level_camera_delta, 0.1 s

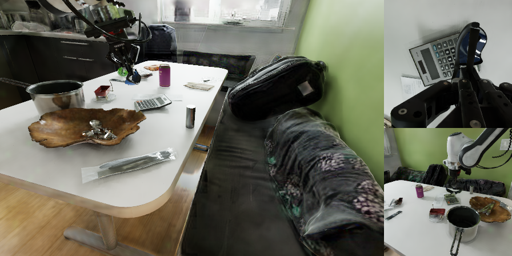R -227 178 740, 29 96 2, -95 29 -4, 7. Camera 331, 3 49 87, 100 -6 0

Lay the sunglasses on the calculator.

R527527521497499504493
